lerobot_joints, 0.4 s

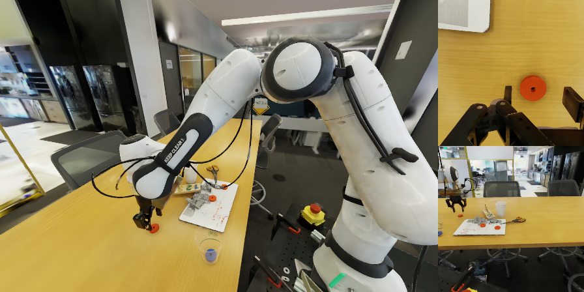R joints 12 35 18 -106 -17 139 11, 562 306 50, 0 -1 -100, -47 88 -1, 58. Camera 106 448 565, 60 -68 -43, -75 -66 0
{"j1.pos": 11.9, "j2.pos": 34.9, "j3.pos": 17.6, "j4.pos": -106.4, "j5.pos": -16.7, "j6.pos": 139.4, "j7.pos": 11.0, "grip.pos": 70}

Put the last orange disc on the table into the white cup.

{"j1.pos": 12.1, "j2.pos": 36.4, "j3.pos": 17.6, "j4.pos": -104.7, "j5.pos": -17.2, "j6.pos": 139.6, "j7.pos": 11.2, "grip.pos": 70}
